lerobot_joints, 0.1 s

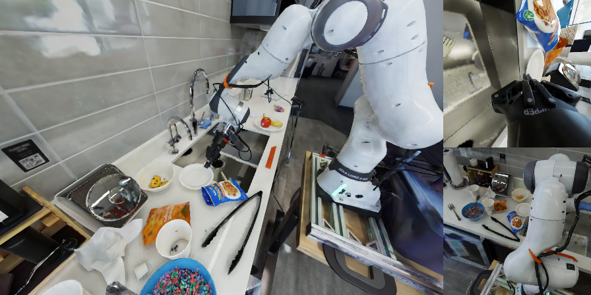R joints 17 35 -14 -120 84 122 -60, 543 187 33, 6 77 -64, 6 63 77, 7. Camera 272 607 524, 34 -72 -61, -88 -47 5
{"j1.pos": 16.8, "j2.pos": 34.5, "j3.pos": -13.9, "j4.pos": -120.4, "j5.pos": 83.5, "j6.pos": 122.4, "j7.pos": -59.7, "grip.pos": 8}

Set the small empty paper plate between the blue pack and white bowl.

{"j1.pos": 18.4, "j2.pos": 36.9, "j3.pos": -12.6, "j4.pos": -118.3, "j5.pos": 85.5, "j6.pos": 125.3, "j7.pos": -59.6, "grip.pos": 0}
